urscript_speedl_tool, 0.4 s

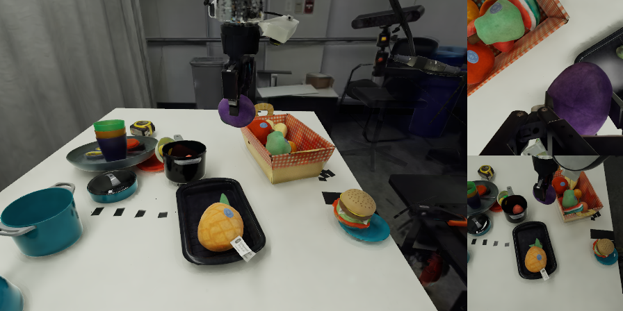R 12 187 564, 0 100 6, -32 6 -94, 58. Camera 399, 0 48 88, 100 0 0

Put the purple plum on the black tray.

speedl(in_tool([-0.052, 0.116, 0.074, -0.03, 0.00, 0.09]), a=5)
rq_move(204)
